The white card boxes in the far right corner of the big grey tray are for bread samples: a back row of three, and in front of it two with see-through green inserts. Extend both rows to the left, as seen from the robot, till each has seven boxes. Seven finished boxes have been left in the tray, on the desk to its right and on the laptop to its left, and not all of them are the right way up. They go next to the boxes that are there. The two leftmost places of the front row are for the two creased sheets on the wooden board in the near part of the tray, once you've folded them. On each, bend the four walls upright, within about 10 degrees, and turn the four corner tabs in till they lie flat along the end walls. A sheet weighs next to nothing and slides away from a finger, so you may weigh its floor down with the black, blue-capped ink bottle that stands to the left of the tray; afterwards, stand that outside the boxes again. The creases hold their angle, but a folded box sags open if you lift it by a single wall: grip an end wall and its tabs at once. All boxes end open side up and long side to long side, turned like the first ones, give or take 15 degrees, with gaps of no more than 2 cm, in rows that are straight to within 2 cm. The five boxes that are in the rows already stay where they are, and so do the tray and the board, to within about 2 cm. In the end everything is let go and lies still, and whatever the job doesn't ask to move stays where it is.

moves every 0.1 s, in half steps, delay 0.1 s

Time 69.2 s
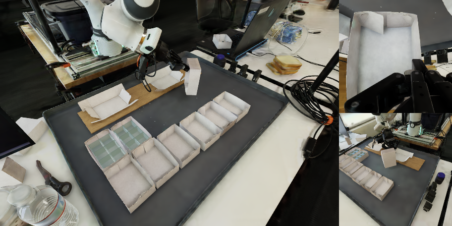C546 R518589403582557507492500600002e439453457

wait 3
R499486499501500501498
R498472496502502504498
R490460481512506516498
R483448468521508530498
R476454452532514545498
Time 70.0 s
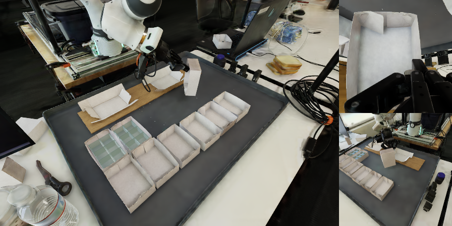C546 R517588401578562509492496600002e439452457

R479462452528516541498
R476480446531520546498
R478494459526518540498
R472506451530522548498
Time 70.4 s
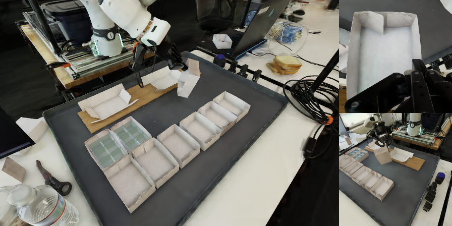C546 R514583394563576515501480598002e437451459

R476512455525520544498
R474518442531524555498
R481518456527520545498
R473520441530526559498
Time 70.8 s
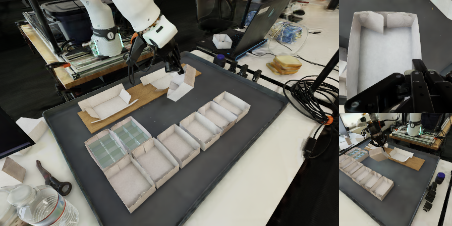C546 R509583386545587519517471594002e439453457

R463524427535532575498
R456524412537538590498
R455526398535542599498
R456532393528542603498
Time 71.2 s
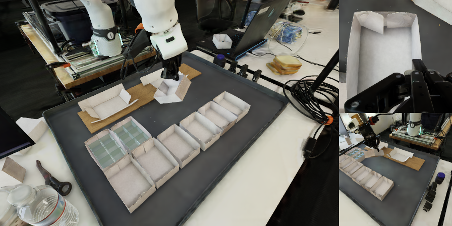C546 R503584377515594529543467584002e448460450

R459536396522538601498
R473534419514528577498
R483534429508520560498
R482530439507516552498
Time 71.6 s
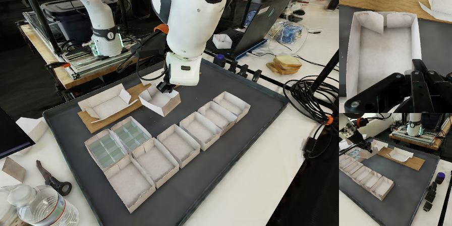C546 R497588365480590539568485571002e463479439

R479544457508514536498
R480564466507510522498
R479580478506506511498
R480584490507504507498
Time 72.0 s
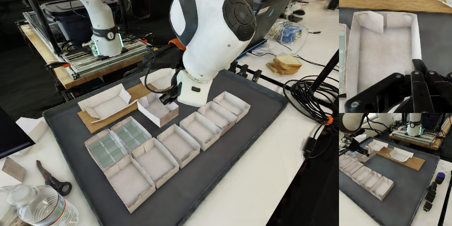C546 R496595358467585540573497568002e468495432

R486576495507506504498
R493570496506506500498
R498550496504506496498
R503530497505506494498
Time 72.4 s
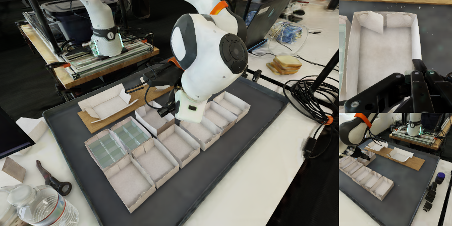C546 R494606358462583541573499569002e469503429

R503514500505508494498
R504506501505508494498
R503504503505508494498
R502506504505508494498e481498483
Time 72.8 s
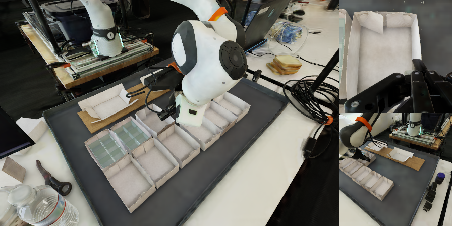C546 R494608357462583540572500569002e469505428

R500506506505508494498
R497502503505506497498
R494496500
R496494502
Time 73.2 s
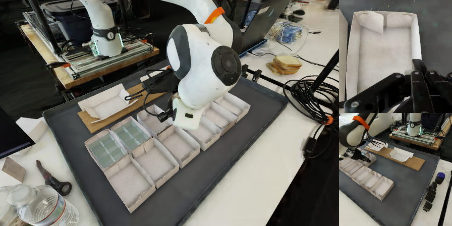C546 R494609357467584544575495566002e467506426

R497494506
R498496509
R497496506
R496494504
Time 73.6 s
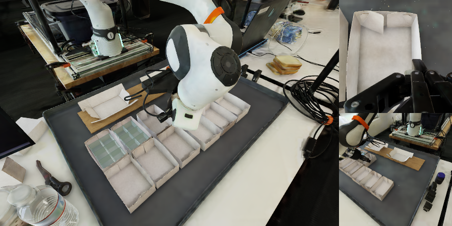C546 R494609357467583544575495566002e466506425

R497496503
R499496501
R499496501
hold
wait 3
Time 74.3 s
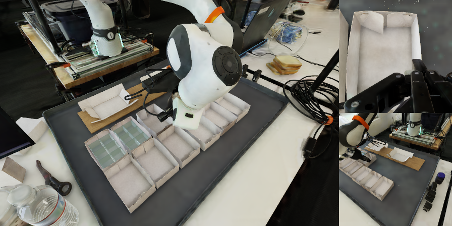C546 R494609357466583544575496566002e466506425

hold
hold
hold
hold
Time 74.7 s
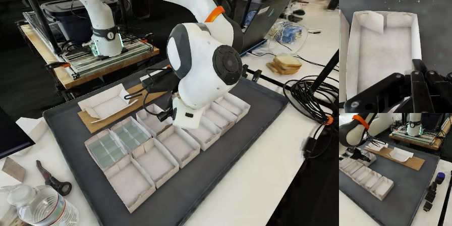C546 R494608357466583544575496566002e466506426

hold
R493502499
R487502494
R488500495
R491500495
R497500497
hold
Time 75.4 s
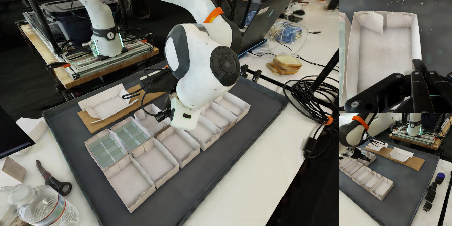C546 R492608357465583544575497566002e466506426

hold
hold
R500502497500498497530
R500502497500498497530
R500502497500498497527
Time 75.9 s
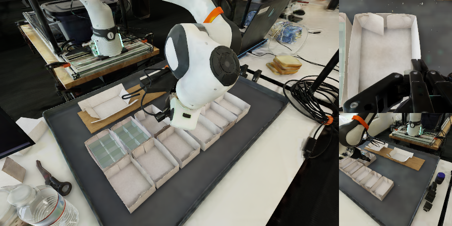C546 R492608357465583544575497566010e466505426

R500502497500498497517
R503504497499498499507
R503504497
R503504497
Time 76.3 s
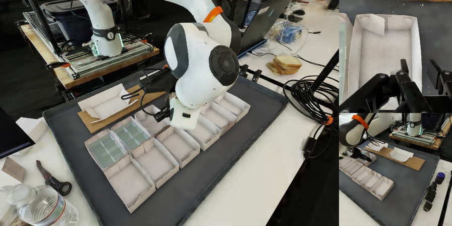C546 R492608357465583544575496566032e466505426

R503504497
hold
hold
hold
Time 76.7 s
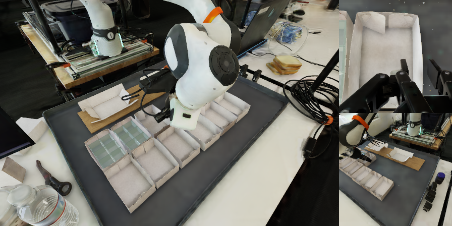C546 R492608356465583543574496567032e466505426

hold
R500486500
R500472500
R494446500500502500500
R490424502497504500500
R458432505492508500500
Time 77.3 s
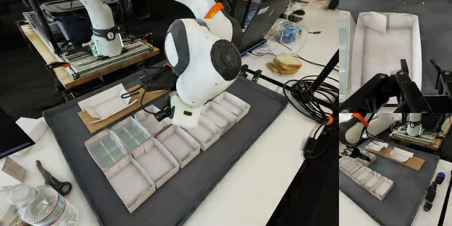C546 R493605355466584542574497567032e466502426

R430448509485512502500
R384472509470520503512
R349490512460526502512
R323496521455532500517
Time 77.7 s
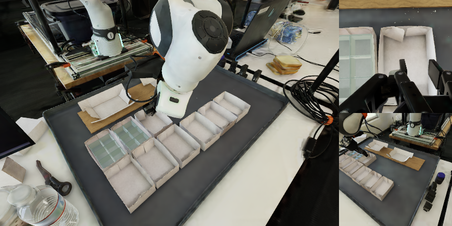C546 R483599351468588534577504564040e464490431

R307500536453538498507
R293508554456542495514
R288516563457544494507e414380566
R294516559456542490514e408398552
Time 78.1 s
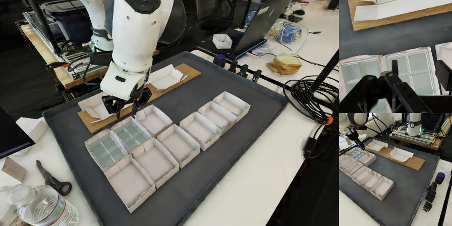C546 R457598347472595513586518548057e457473440

R309504539452540484508
R324490519451540480513
R326482505449540479507
R327480495449542476519
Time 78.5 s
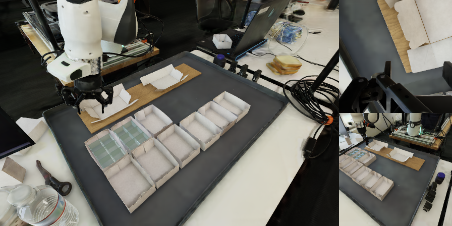C546 R426602353478597494593523527072e446462445

R331480488450540474514
R373480486465530479510
R396480482471522482500
R412476475474520484500
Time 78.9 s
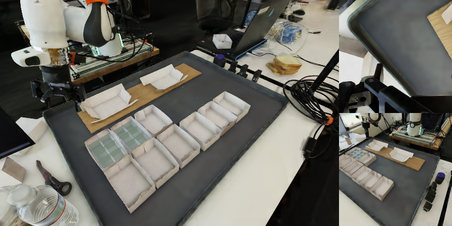C546 R403602355485596476598517507088e431458442

R421484475476518484500
R415486478478518486500
R418484480481516488500
R416488483481516488500
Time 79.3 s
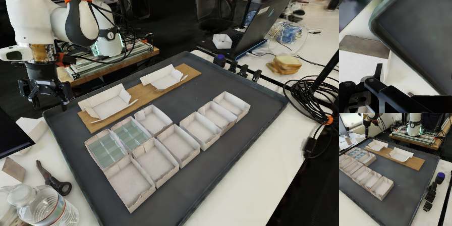C546 R394602353490594466599511498088e416457440

R420488485482516490500
R400494486478520486500
R410500486482518487500
R419508486485518487500e391524505
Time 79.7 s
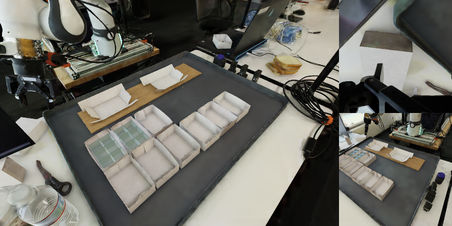C546 R384599352491590458600506493088e401456442

R441514485489516488500
R467516483494514489500
R485514481497510492500
R490510481498510493500
